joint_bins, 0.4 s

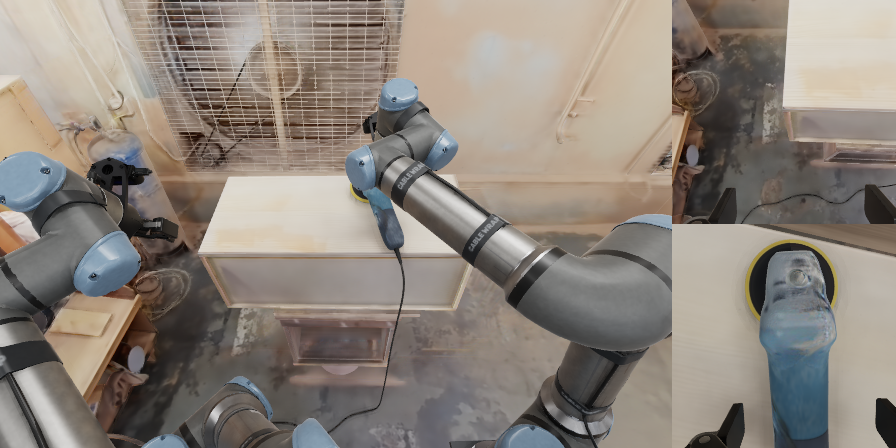R joints -57 -102 -79 -75 80 20, 636 -127 1246, 29 -2 -96, 19 -98 7, 88. L joints -45 -53 -110 -85 71 41, 373 390 1325, 48 1 -88, 0 -100 -1, 87. Camera -118 15 1861, 70 -1 -72, -2 -100 -1

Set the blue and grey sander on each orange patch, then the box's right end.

126 120 110 157 128 126 255 128 128 128 128 128 128 254
